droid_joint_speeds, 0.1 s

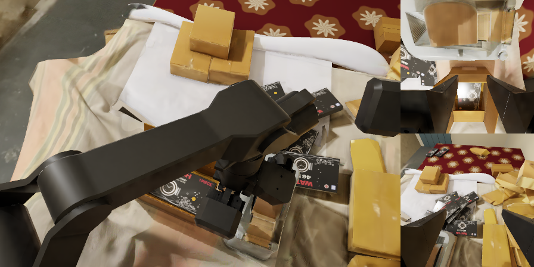R joints 1 71 75 -45 -1 0, 356 -233 317, 76 2 -65, 2 -100 -1, 86. L joints -45 109 91 -72 0 57, 250 -15 139, 0 0 -100, -97 23 0, 43. Camera 82 10 642, 47 8 -88, 18 -98 0

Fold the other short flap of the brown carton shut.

[0.00, 0.00, 0.00, 0.00, 0.00, 0.00, 0.00, 0.01, -0.02, -0.05, 0.04, 0.00, 0.01, 0.48]
